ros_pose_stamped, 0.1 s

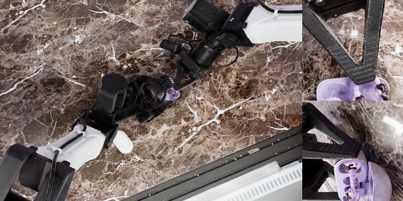R 261 -40 44, -33 75 -58, 5 -60 -80, 2. L 263 2 20, 8 -86 -51, -100 -9 -2, 65. Camera 124 88 753, 17 -7 -98, -38 -93 0
right_pose: {position: {x: 0.2613, y: -0.0398, z: 0.0441}, orientation: {x: -0.883, y: -0.095, z: 0.137, w: 0.439}}
right_gripper: {position: 0.0024}
left_pose: {position: {x: 0.2633, y: 0.0018, z: 0.0196}, orientation: {x: 0.638, y: -0.589, z: 0.371, w: 0.330}}
left_gripper: {position: 0.0645}

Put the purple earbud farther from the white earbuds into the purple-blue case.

right_pose: {position: {x: 0.2589, y: -0.0393, z: 0.0428}, orientation: {x: -0.883, y: -0.094, z: 0.134, w: 0.441}}
right_gripper: {position: 0.0000}
left_pose: {position: {x: 0.2632, y: 0.0019, z: 0.0196}, orientation: {x: 0.638, y: -0.589, z: 0.371, w: 0.330}}
left_gripper: {position: 0.0599}
